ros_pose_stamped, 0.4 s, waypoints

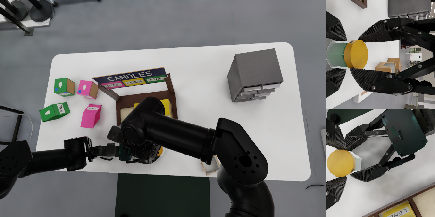R 330 -46 54, -1 -1 -100, 94 -35 -1, 52. L 329 -52 13, 7 -96 -28, -100 -8 0, 48. Camera 305 -201 861, 24 16 -96, 4 -99 -15
right_pose: {position: {x: 0.3301, y: -0.0463, z: 0.0539}, orientation: {x: 0.822, y: 0.570, z: -0.005, w: 0.000}}
right_gripper: {position: 0.0521}
left_pose: {position: {x: 0.3291, y: -0.0517, z: 0.0133}, orientation: {x: 0.587, y: -0.543, z: 0.440, w: 0.408}}
left_gripper: {position: 0.0480}

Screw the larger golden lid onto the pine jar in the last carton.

right_pose: {position: {x: 0.3314, y: -0.0476, z: 0.0529}, orientation: {x: 0.898, y: 0.440, z: -0.004, w: 0.001}}
right_gripper: {position: 0.0108}
left_pose: {position: {x: 0.3291, y: -0.0515, z: 0.0133}, orientation: {x: 0.587, y: -0.543, z: 0.440, w: 0.408}}
left_gripper: {position: 0.0035}
